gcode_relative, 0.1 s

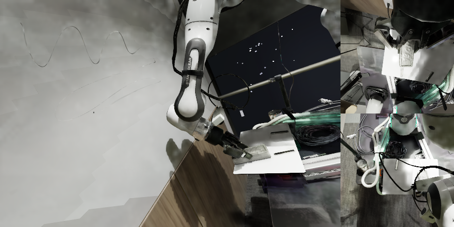R 368 104 81, -65 -10 -75, 20 -98 -5, 50. Camera 238 599 437, 60 -78 -17, -76 -48 -45

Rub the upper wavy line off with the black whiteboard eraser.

G91 G1 X3.5 Y-2.5 Z20.6 A0.5 B-2.4 C-0.4 S10.4
